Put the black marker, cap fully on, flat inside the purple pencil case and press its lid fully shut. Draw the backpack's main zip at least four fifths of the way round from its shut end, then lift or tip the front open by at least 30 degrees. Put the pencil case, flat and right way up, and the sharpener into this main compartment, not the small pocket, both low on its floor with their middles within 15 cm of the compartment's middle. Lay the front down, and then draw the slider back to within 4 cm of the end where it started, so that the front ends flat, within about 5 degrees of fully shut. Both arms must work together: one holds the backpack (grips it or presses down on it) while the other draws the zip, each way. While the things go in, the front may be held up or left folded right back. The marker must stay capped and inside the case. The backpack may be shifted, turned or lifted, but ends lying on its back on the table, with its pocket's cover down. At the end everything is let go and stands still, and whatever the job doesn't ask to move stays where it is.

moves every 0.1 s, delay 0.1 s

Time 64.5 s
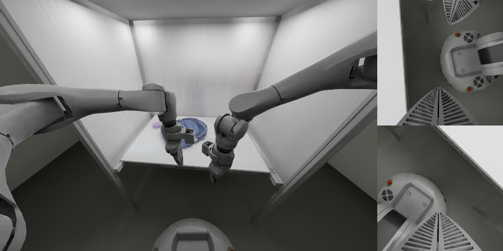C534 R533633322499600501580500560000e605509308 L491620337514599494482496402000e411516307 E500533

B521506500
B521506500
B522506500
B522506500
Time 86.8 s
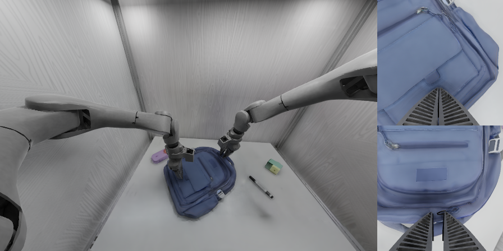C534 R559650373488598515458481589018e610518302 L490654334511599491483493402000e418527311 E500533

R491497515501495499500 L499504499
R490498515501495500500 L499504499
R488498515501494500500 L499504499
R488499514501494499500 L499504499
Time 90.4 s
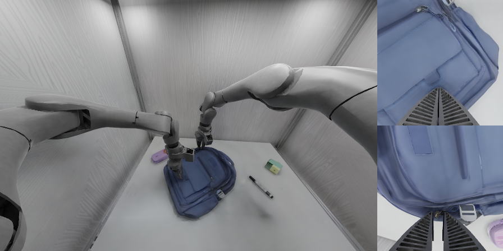C534 R524650391497598519404503472018e568529320 L489654334511599491483493402000e418527311 E500533

R486503495500496500500 L499504499
R487501497500496500500 L499504499
R488500498500496500500 L499504499
R489501497500496500500 L499504499
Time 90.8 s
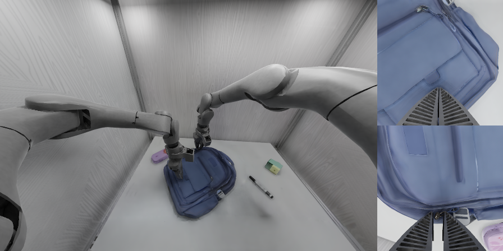C534 R521651390498598519406504467018e566529320 L489654334511599491483493402000e418527311 E500533

R489501497500497500500 L499504499
R490501497 L499504499
R491501497500498500500 L499504499
R492501497e494496501 L499504499
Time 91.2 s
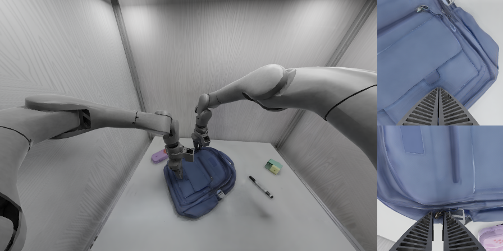C534 R519652389498598519407505464018e564529320 L489654334511599491483493402000e418527311 E500533

R492501498500498500500 L499504499
R491498501500498501500 L499504499
R492498502501498501500 L499504499
R495499500 L499504499
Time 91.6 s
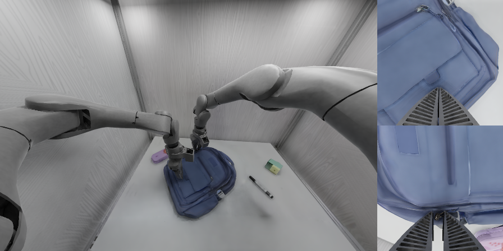C534 R517652387498598519408505461018e562529320 L489654334511599491483493402000e418527311 E500533

R494499501500498500500 L499504499
R495498503 L499504499
R495500499 L499504499
R495502498500499500500 L499504499
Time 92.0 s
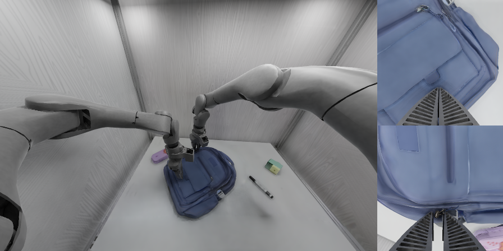C534 R516652388498598519409506460018e561529320 L489654334511599491483493402000e418527311 E500533

R495502498 L499504499
R494501499500498500500 L499504499
R494500500 L499504499
R494501499 L499504499
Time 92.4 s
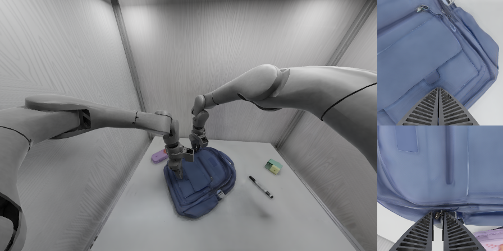C534 R515652388499598520410507458018e561529320 L489654334511599491483493402000e418527311 E500533

R494501498 L499504499
R494501498500498501500 L499504499
R494501498 L499504499
R495500500 L499504499
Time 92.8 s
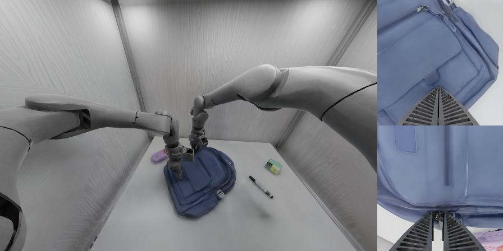C534 R515653386499598519410507456018e560529320 L489654334511599491483493402000e418527311 E500533

R496498503 L499504499
R496498503 L499504499
R497498503 L499504499
R498499502 L499504499
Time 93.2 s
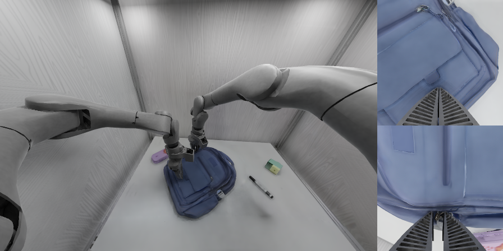C534 R514653387498598519410507456018e560528320 L489654334511599491483493402000e418527311 E500533

L499504499
L499504499
L499504499
R500487500 L499488500
R500473500 L500472500
R511466505499505501500 L497465513498499499500
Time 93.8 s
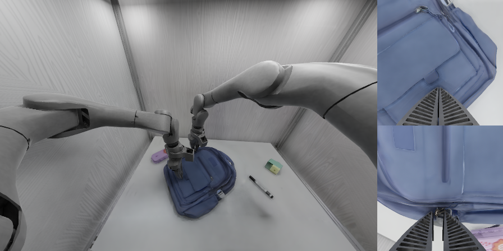C533 R510641390497598520410506456018e559519322 L486643335511599490483492402000e415518314 E500533

R523466509499510502500 L493467525497498499500
R529466512500511502500 L493469533497498499500
R530466511500511503500 L494470533498499499500
R531466511500511503500 L494470532498500499500
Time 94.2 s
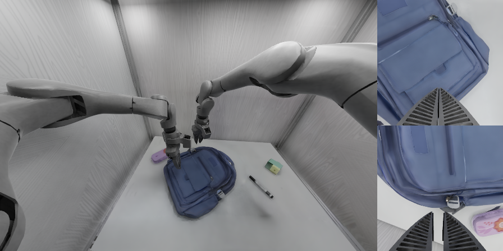C533 R518627394495598520405502469018e564511321 L483630346513598485486487402000e416511313 E500533

R531466511499511503500 L494471531497500499500
R519480506499507501500 L497483520e511485502
R509494502 L500494507e506490500
R503501497 L503497503
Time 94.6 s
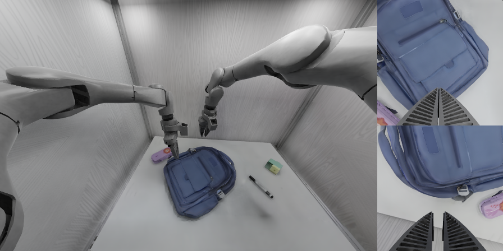C533 R525618397495598521402499479018e569507319 L480623353513597482486484402000e419506313 E500533

R503502497 L503499502
R502502498 L502499501
R502502499 L502500500
R502502499
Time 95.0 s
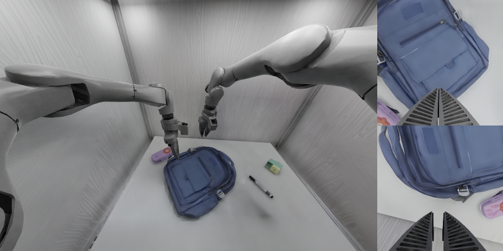C533 R525618397495598521402499479018e569506319 L481623353513598482486484402000e420505313 E500533

R501502497
R500502498
hold
hold
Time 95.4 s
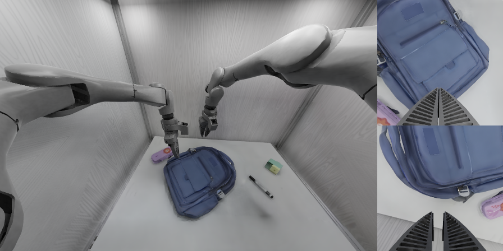C533 R526618397495598520402500479018e569506319 L481623353513598482486484402000e420506313 E500533

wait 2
L501503506501497499500e500502501
L503512523503490498500e503507504
L499524544504481497500e508515507
L492535559506474498500e512522510
L480542567507469500500e514526511
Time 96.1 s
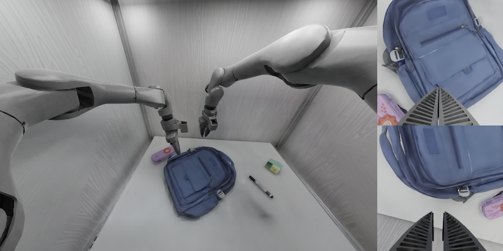C533 R526618397495598520402500479018e569506319 L482630370521598494508492401000e422510315 E500533

L466546567507467501500e515529511
L454546559507468503500e515528509
L448543546505472506500e514526507
L453534531503478506500e512523505
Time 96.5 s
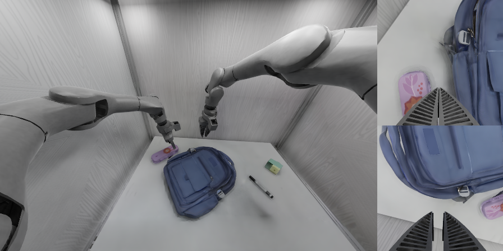C533 R526618397495598520402500479018e569506319 L466646395516598514550504414000e427519318 E500533

L470523514502486504500e507514503
L486512502500494502500e502506501
L494505498
L496503497
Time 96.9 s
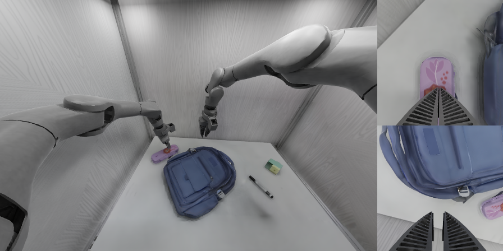C533 R526618397495598520402500479018e569506319 L459652399512598517560507421000e429524319 E500533

L497502498
L497502498
L497502498
L499501498
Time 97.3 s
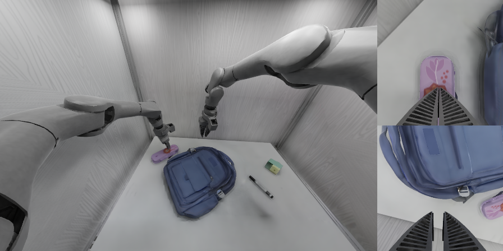C533 R526618397495598520402500479018e569506319 L459652399512598517561506421000e429524320 E500533

hold
hold
hold
L497503499500499500540
L495506499500499500540
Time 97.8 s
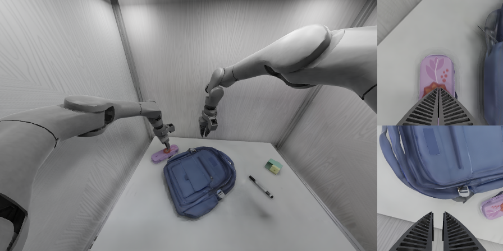C533 R526618397495598520402500479018e569506319 L458652399511598517561506421013e429524319 E500533

L493507498500498500540
L494506499500498500540
L495504499500498500540
L497504500500498500540
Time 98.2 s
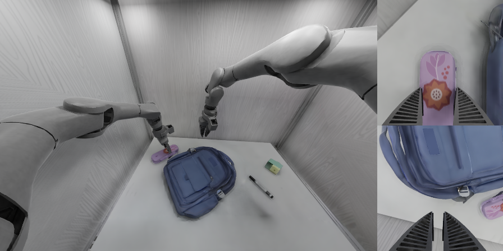C533 R526618397495598520402500479018e569506319 L456655398511598517562507422078e428525319 E500533

L499505500500499500530
L499506500500500499516
L500505500500500499505
L501505501
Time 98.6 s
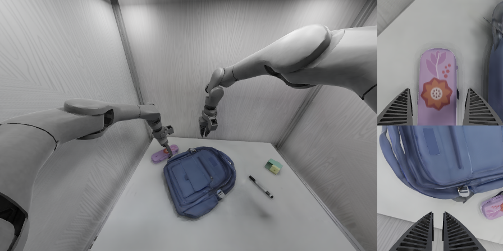C533 R526618397495598520402500479018e569506319 L456656398511598517563506422108e428526319 E500533

L500504502
L501504502
L501503502
L501503501
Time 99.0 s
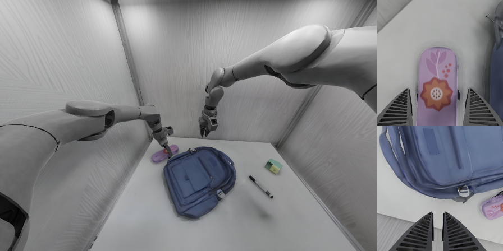C533 R526618397495598520402500479018e569506319 L456658398511598517563506423108e429527319 E500533

L501503501
L501504502
L501504502
L501503501
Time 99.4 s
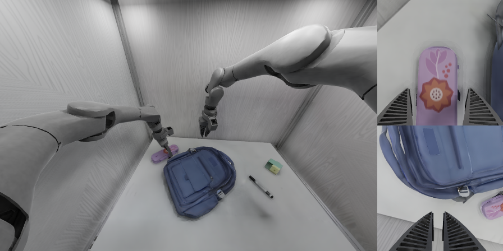C533 R526618397495598520402500479018e569506319 L456659398511598517563506423108e429528319 E500533

L501503502
L501503502
L501504501
L500503501
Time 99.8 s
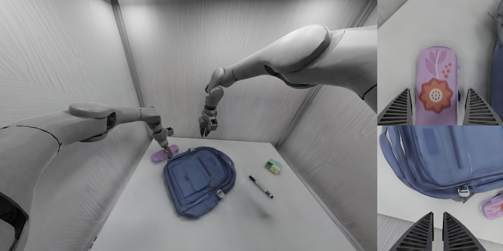C533 R526618397495598520402500479018e569506319 L456660398511598517563506423108e429529320 E500533

L500502502
L500501502
hold
hold
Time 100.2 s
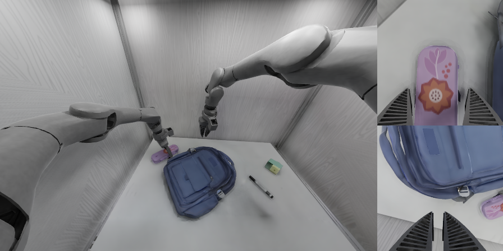C533 R526618397495598520402500479018e569506319 L456660398511598517563506423108e429529320 E500533

hold
L500500501500500500494
L500500501500500500494
L500500501500500500488
L500500501500500500488
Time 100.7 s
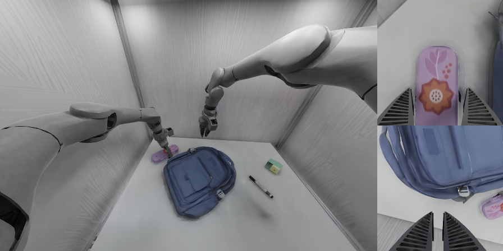C533 R526618397495598520402500479018e569506319 L456660398511598517563506423097e430529320 E500533

L500500500500500500488
L500500500500500500488
L500500500500500500488
L500500501500500500488
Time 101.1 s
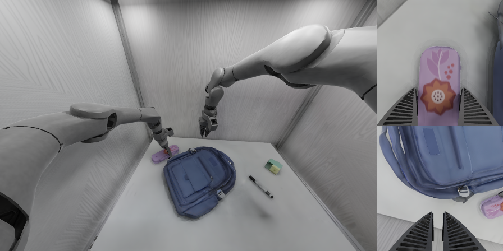C533 R526618397495598520402500479018e569506319 L456660398511598517563506423084e430529320 E500533

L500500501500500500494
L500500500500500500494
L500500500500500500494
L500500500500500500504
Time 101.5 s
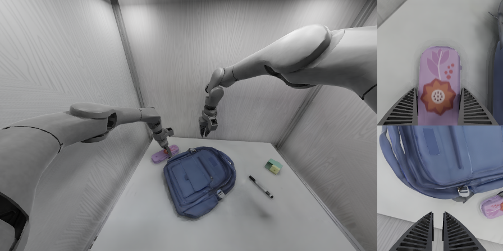C533 R526618397495598520402500479018e569506319 L456661398511598517563506423084e429528319 E500533

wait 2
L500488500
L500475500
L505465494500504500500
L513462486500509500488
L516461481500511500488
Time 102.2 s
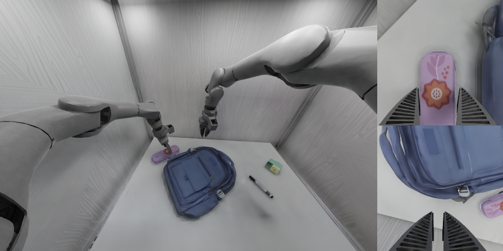C533 R526618397495598520402500479018e569506319 L460649395513598516557506418070e425522318 E500533

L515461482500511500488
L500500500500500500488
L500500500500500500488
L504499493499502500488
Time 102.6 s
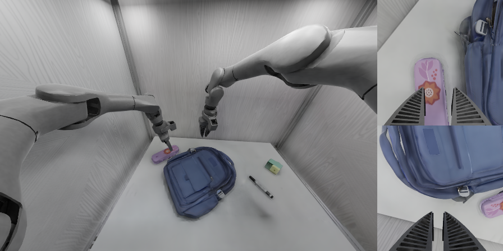C534 R529625394495598520402500479018e573513317 L466650389514598515551506414049e425522314 E500533

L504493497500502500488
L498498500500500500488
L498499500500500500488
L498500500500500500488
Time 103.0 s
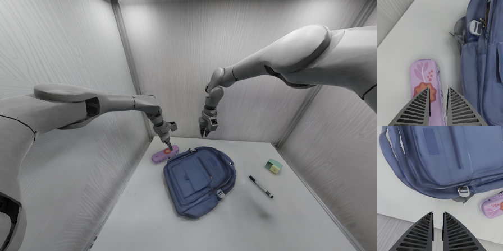C533 R526619397495598520402500479018e569507319 L464642390515598514550505413028e421516316 E500533

L499499500500500500488
L500499500500500500488
L500500500500500500490
L500500500500500500493
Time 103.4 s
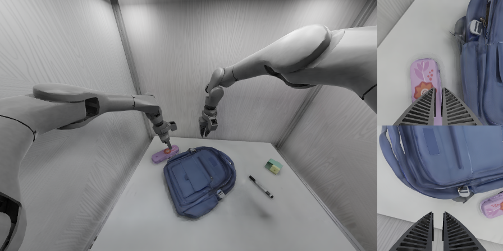C533 R526619397495598520402500479018e569507319 L464642390514598515550506413008e421516316 E500533

L500500500500500500495
hold
hold
hold
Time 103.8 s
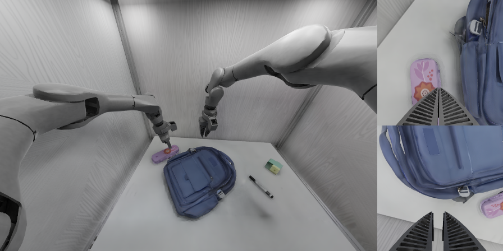C533 R526619397495598520402500479018e569507319 L464642390514598515550505413000e421516316 E500533

L495502504500497500540
L491503508500495501540
L490505510500494501540
L492505509500495500540
L491506508500495500540
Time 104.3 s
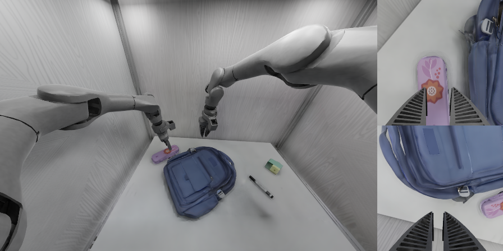C533 R526619397495598520402500479018e569507319 L459643394512598516555507417064e423517317 E500533

L492505508500494500540
L493505508499495500529
L495510504499497500514
L499515500
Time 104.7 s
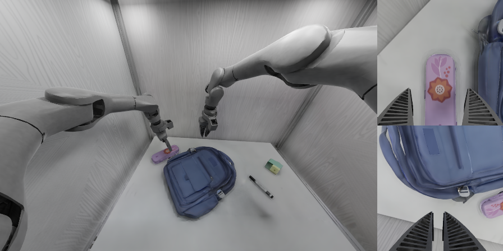C533 R526619397495598520402500479018e569507319 L456645397511598517561506421107e424519318 E500533

L501517499
L502515500
L501513500
L501512500
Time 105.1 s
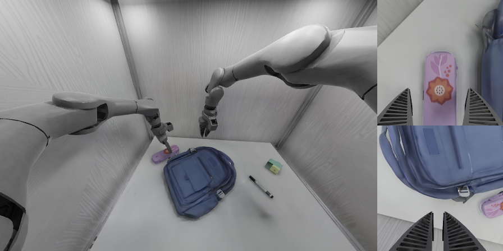C533 R526619397495598520402500479018e569507319 L456650397512598516561506421107e426522318 E500533

L501510501
L501510501
L501510500
L501510499
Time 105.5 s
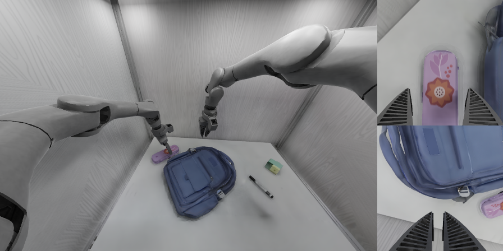C533 R526619397495598520402500479018e569507319 L456653397512598516561506421107e427524319 E500533

L501509500
L500508500
L500507500
L500507500
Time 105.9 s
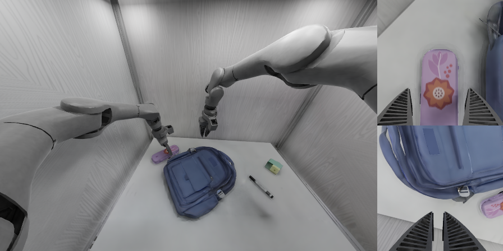C533 R526619397495598520402500479018e569507319 L456655397512598516561506421107e427525319 E500533

L501506500
L501506500
L501505501
L500505501
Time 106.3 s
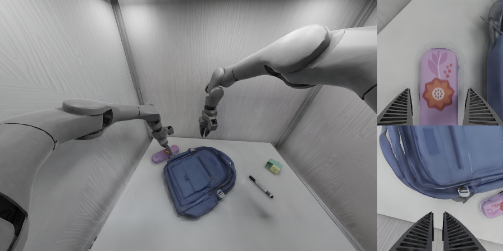C533 R526619397495598520402500479018e569507319 L456657397512598516561506421107e428526319 E500533

L501505500
L501506499
L501506500
L501505500
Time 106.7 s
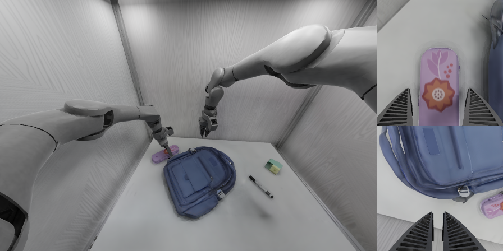C533 R526619397495598520402500479018e569507319 L456658397512598517561506421107e428527319 E500533

L501505500
L501505500
L501505500
L501505499
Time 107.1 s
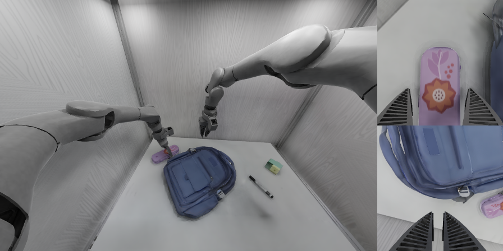C533 R526619397495598520402500479018e569507319 L456659397512598517561506421107e428528319 E500533

L501505499
L501504500
L500502501
L501502500
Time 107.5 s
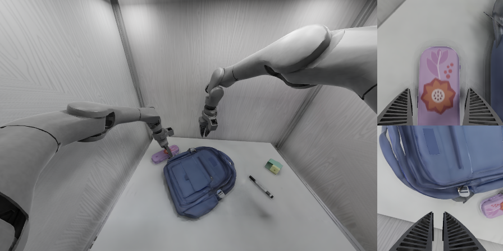C533 R526619397495598520402500479018e569507319 L456660397512598517561506421107e429528319 E500533

L501502500
L501502500
hold
hold
hold
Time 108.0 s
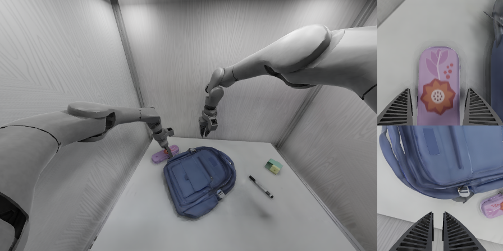C533 R526619397495598520402500479018e569507319 L456660397512598516561506421107e429529319 E500533

hold
L500500500500500501494
L500500500500500500494
L499500499500500500488
L499500499500500500488
L500500500500500500488
